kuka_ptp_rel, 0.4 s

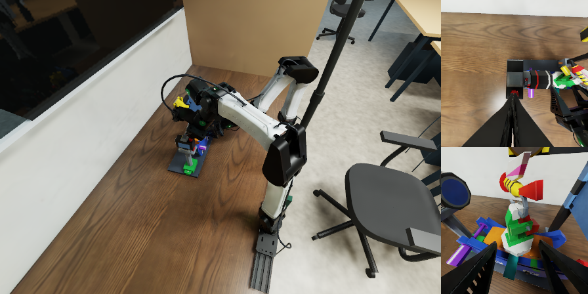R joints 31 91 30 40 13 5, 381 -65 130, 90 28 -34, 29 -96 0, 65. L joints -31 97 98 -66 -15 -30, 367 88 243, 49 3 -87, 5 -100 -1, 0. Camera 117 508 782, 19 -59 -79, -95 -31 0

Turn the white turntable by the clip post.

R: PTP_REL {A1 0.07, A2 1.24, A3 0.77, A4 0.45, A5 0.10, A6 0.04}
R: GRIP(65.7)
